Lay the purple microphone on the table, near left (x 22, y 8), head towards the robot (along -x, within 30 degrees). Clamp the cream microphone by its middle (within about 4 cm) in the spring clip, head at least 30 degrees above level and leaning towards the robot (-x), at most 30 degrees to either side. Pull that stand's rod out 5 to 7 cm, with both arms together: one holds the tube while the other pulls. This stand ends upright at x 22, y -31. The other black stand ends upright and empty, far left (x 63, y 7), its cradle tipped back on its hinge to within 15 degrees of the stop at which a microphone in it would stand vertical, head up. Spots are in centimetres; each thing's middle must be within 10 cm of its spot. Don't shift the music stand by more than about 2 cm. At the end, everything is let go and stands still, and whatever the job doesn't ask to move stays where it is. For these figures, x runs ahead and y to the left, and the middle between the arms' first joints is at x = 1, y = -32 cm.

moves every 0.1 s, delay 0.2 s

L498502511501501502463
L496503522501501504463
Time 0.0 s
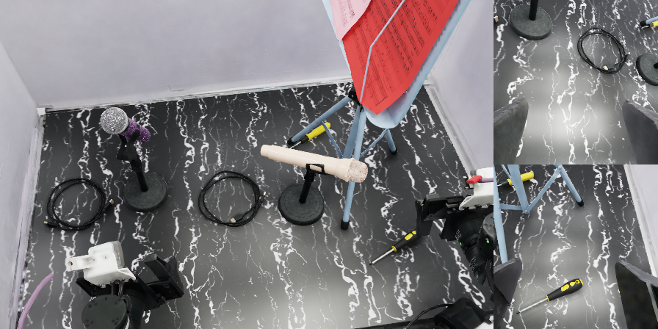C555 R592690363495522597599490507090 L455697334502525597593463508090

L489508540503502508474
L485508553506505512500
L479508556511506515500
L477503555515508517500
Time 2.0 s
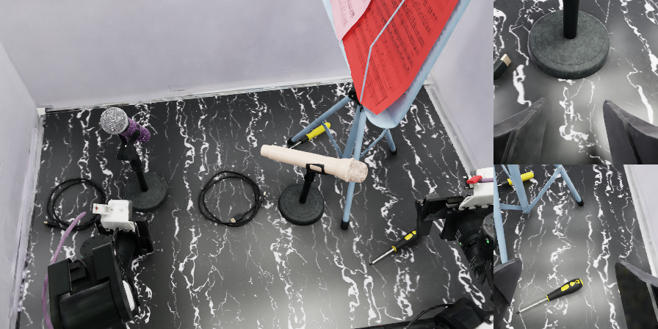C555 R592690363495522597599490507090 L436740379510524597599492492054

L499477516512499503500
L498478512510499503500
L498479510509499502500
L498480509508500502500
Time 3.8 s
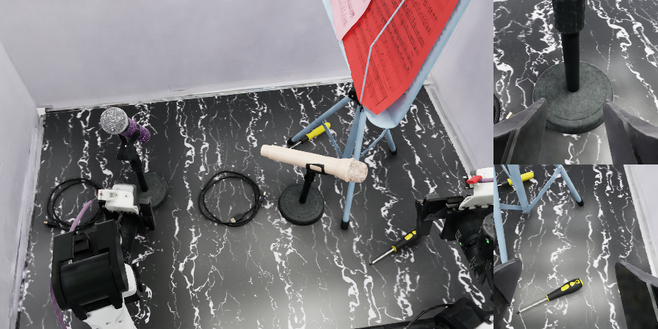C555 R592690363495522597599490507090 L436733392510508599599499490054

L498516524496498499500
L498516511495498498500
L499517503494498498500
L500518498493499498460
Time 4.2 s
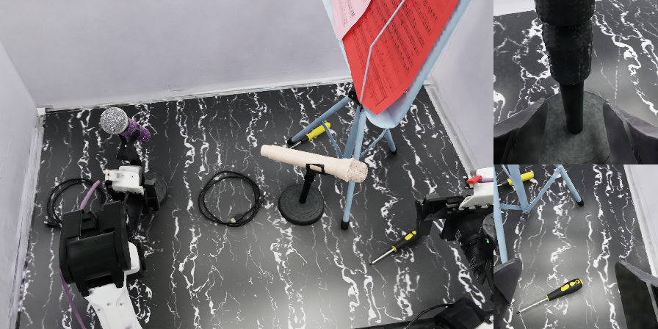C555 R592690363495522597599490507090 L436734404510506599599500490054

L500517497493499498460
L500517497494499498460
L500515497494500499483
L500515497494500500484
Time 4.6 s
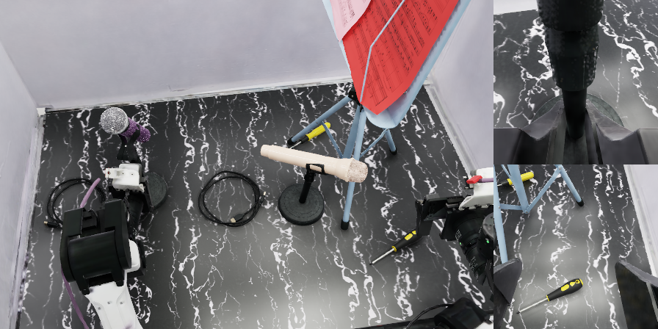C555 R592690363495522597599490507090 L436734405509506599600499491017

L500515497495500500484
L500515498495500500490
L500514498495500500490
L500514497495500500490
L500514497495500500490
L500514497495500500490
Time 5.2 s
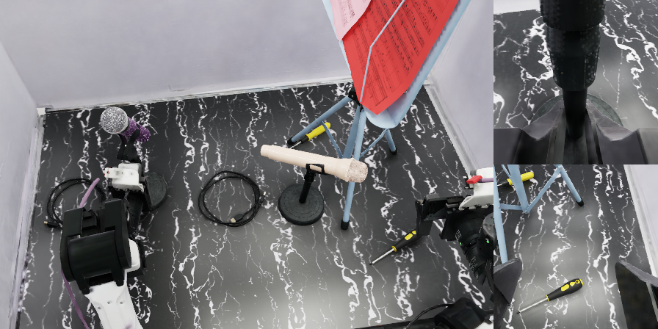C555 R592690363495522597599490507090 L436734405509506599600498491017

L500514497495500500490
L499489501504500502490
L498464506514500505490
L500432505518500506490
L501401503522500507490
L505384499522500506490
L509368495525499505490
L519369487529496504490
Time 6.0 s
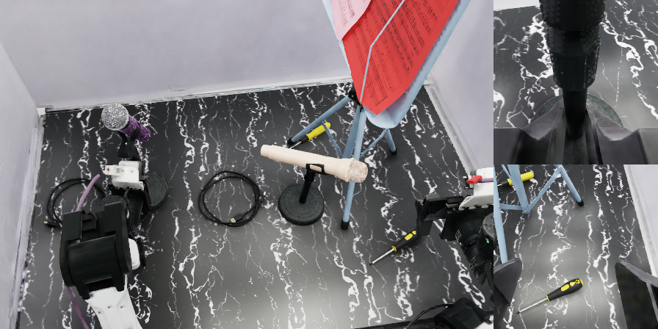C555 R592690363495522597599490507090 L437733404509511599600498492017

L528381479530493502490
L540405467527490498490
L545427456524486493490
L545440451521483489490
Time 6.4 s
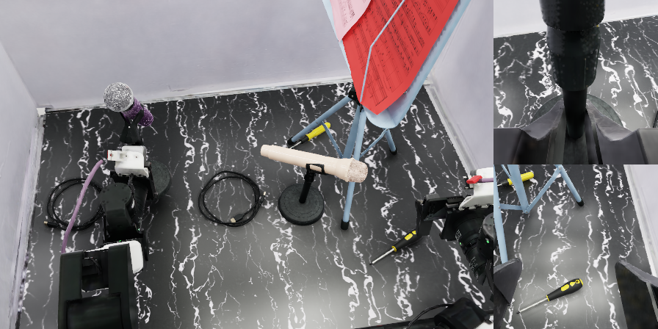C555 R592690363495522597599490507090 L444714400506507600600500494017

L540442451521479486490
L525439460523478485490
L513438469524477484490
L504441476523477482490
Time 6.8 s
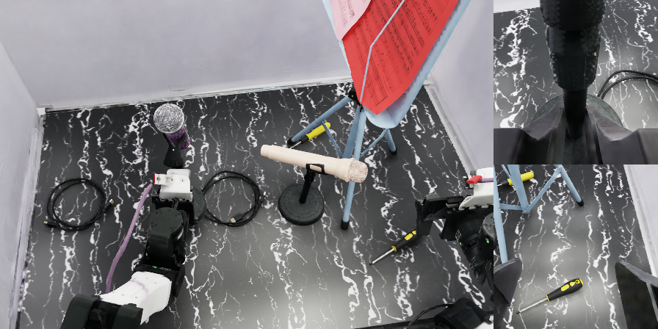C555 R592690363495522597599490507090 L465717384501514599600502499017

L503446478521478481490
L515455469518478481490
L527462460515477480490
L524475464515478481490
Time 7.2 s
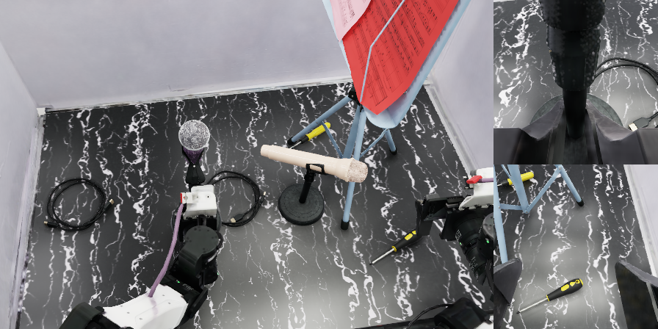C555 R592690363495522597599490507090 L472717375487514598599505513017

L515487474515478480490
L501499491515480480490
L495505499517482478490
L495507502517488478490
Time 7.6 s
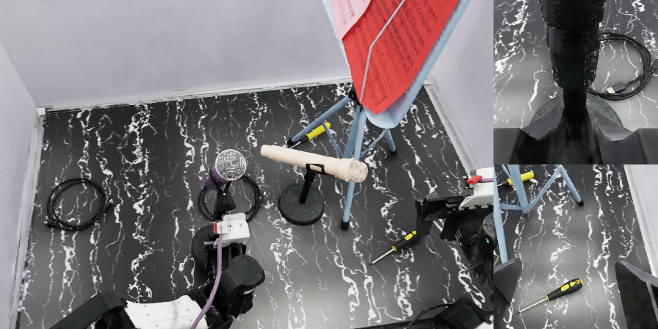C555 R592690363495522597599490507090 L483723363478515596597512520017

L497510502515492479490
L498510502513494481490
L498523499507499489490
L498520498503501494490
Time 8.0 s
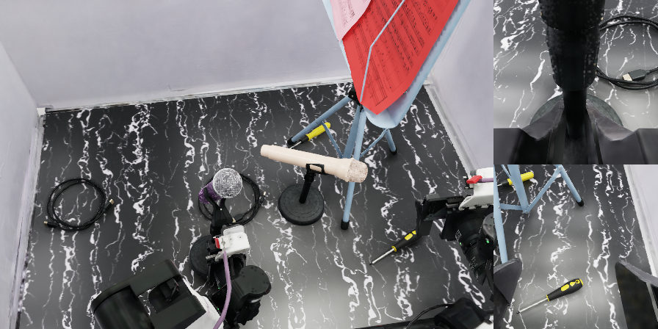C555 R592690363495522597599490507090 L480733363468511594595508532017

L499515497500504498490
L501514498497506500534
L500514498496506500534
L500512498497506500530
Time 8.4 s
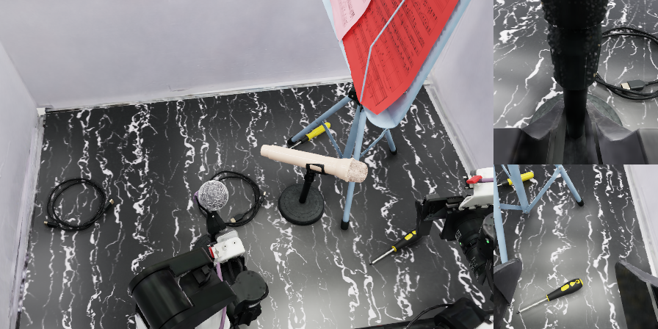C555 R592690363495522597599490507090 L480735363463506593593498537018

L504498501502503494500
L504493502504501492500
L503491502504500493500
L501491502504499494500
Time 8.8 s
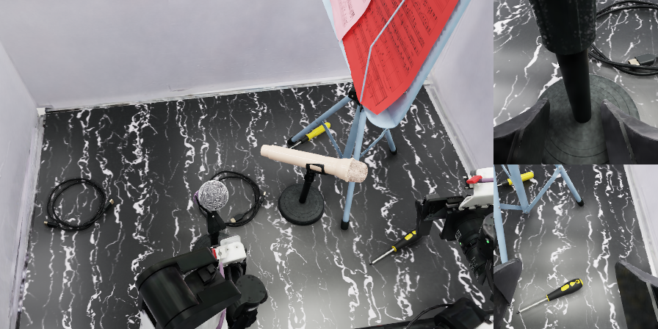C555 R592690363495522597599490507090 L480741362468511594595507531049

L501492501504499495500
L500494501503499497500
L504493487502506499500
L509491474500512500500
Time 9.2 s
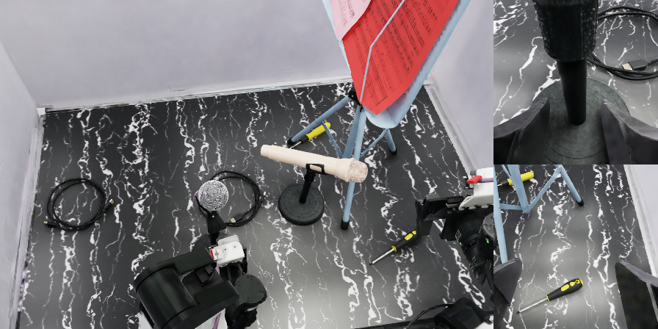C555 R592690363495522597599490507090 L481739362469510595595501531049

L513489463500518501500
L519486461500520500500
L511495473499513503500
L503504486498506506500
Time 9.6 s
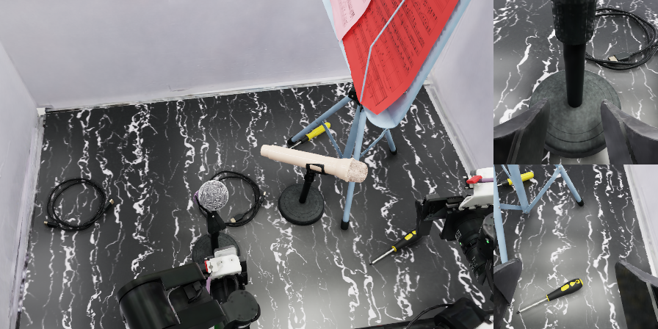C555 R592690363495522597599490507090 L484735354482509598598496518049

L496509496497500508500
L494511498497499509500
L494509499497499507500
L495508499498499507500
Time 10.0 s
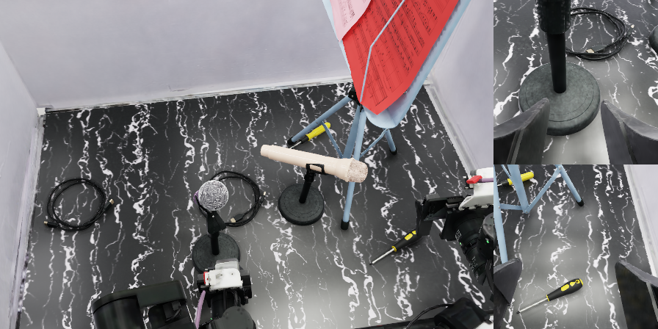C555 R592690363495522597599490507090 L487733349493508599599494508049

L495507499498499506500
L496505499499499505500
L497502500499499503500
hold
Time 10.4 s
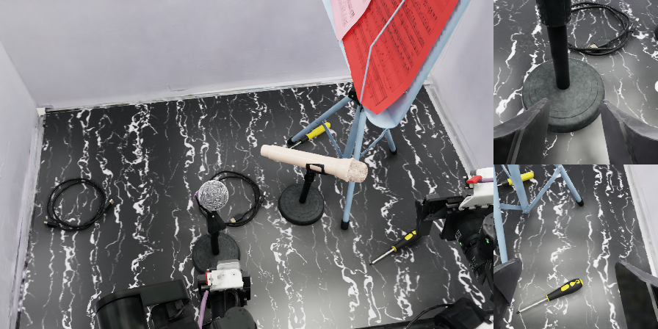C555 R592690363495522597599490507090 L486735349492509599600498508049

hold
hold
L501497501
L501497501
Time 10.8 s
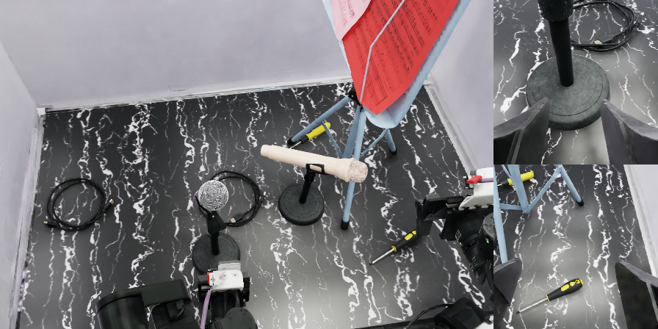C555 R592690363495522597599490507090 L486736349491510599600501508049

L501497501
L501497501
L501498501
hold
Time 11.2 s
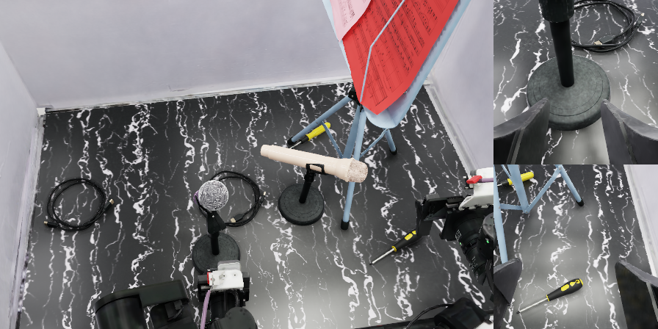C555 R592690363495522597599490507090 L485735349491510599600501509049

hold
hold
L503497501500501496516
L506493502499503493516
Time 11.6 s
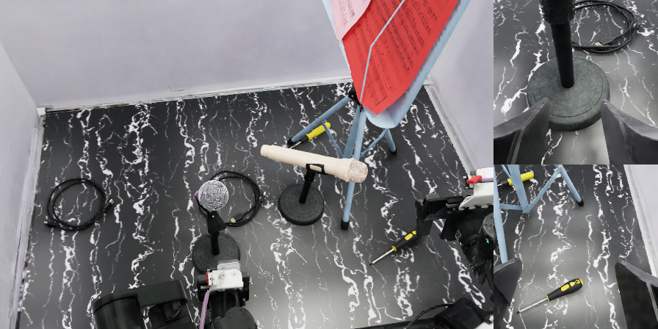C555 R592690363495522597599490507090 L485735349491510599600500509049

L508487504498505486512
L512484504497508481500
L511487503494509479500
L510493500491511480500
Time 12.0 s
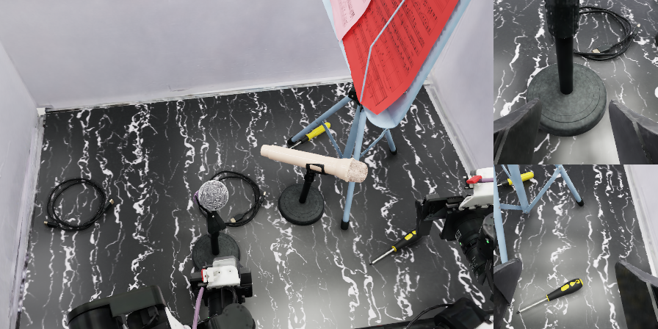C555 R592690363495522597599490507090 L485731350492510599599492509065

L506499497488511481500
L503502495486511482500
L499507492484510482500
L496509491481509482500
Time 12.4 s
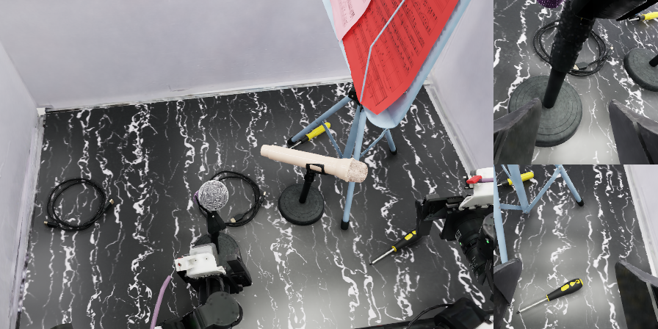C555 R592690363495522597599490507090 L486722351500512599594467504065

R489504505499498501476 L490510489478507481500
R478508509499496501476 L486510487476506480500
R457517513498493502483 L481509485472503478500
R442522515499493503500 L480510482469502477500
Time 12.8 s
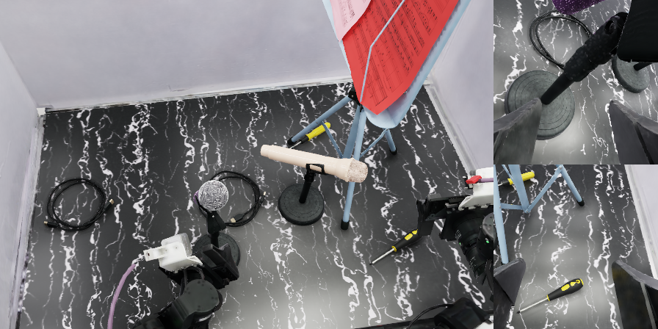C555 R591690363494523597599489509075 L480718351505522597585448507065

R434521510501493505500 L482505482467500474500
R433516505504496507500 L488502481467500472500
R434508497507497510500 L496492483469501466500
R434502491508497512500 L503484487471502462500
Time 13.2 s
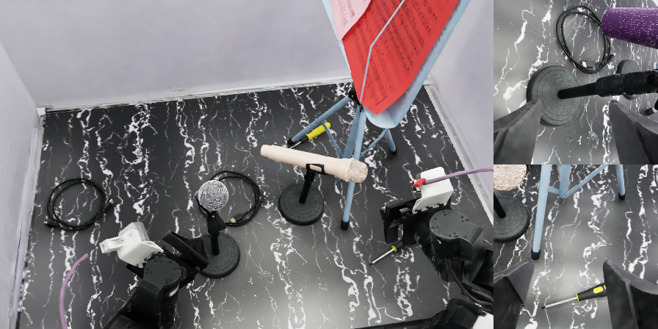C555 R571701365479531593595486526066 L467715350502541591570434527065

R434497485509497513500 L510473492474503457500
R435493482509497514500 L516464496478504453500
R434488480509497515500 L524456500481506450500
R433483479509496516500 L527451502482507449500
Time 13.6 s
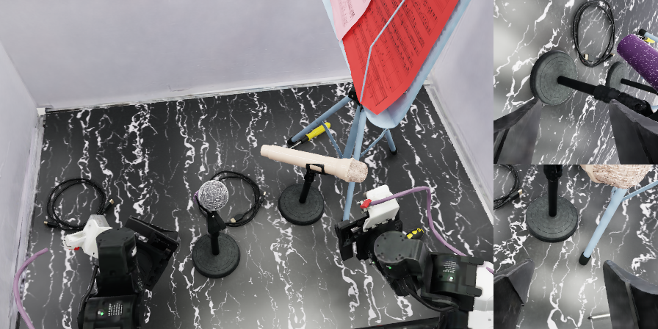C555 R549708360468529590591485538066 L459708349508561578543427553065

R430473481509497518500 L532448504482508448500
R425464483509496520500 L534445504481508448500
R422459486510496520500 L534448504480507450500
R422460488510496518500 L532448503480506453500
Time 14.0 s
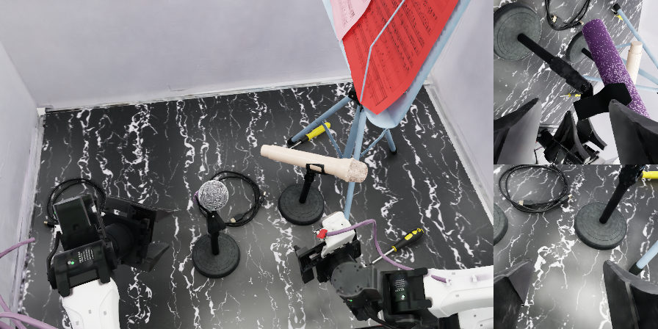C555 R528712352458522588588486546066 L461695352536566566511427567065

R426465490510496516500 L527454502482504459500
R430467492510496515500 L523460503483503463500
R442471494509497514500 L518469501487503471500
R451474495508497512500 L515475500490502476500
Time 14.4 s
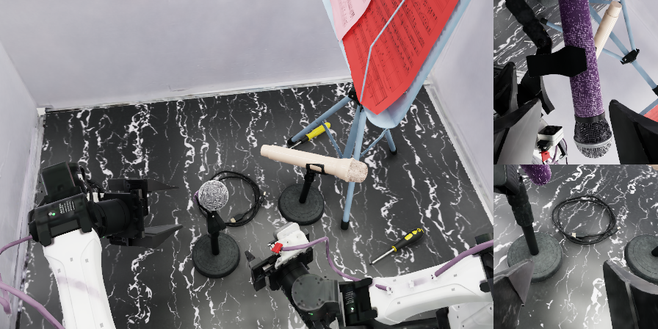C555 R504708348450511586586491551066 L466683356561559553489440579065

R465477495507498511500 L512482499493502483500
R474478495505498509500 L510486499496502487500
R484481496504498507500 L508487500498502489500
R490482497503498506500 L507489501498502490500
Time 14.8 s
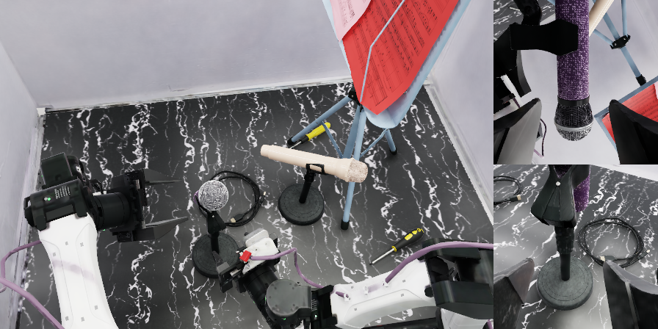C555 R490706347447502585585494553066 L468678356569554548481449584065

R493483497502499505500 L507490501498502491500
R494486497501499503500 L507490501499502491500
R495488497 L506492500499502492500
R494489497 L504494500500501494500
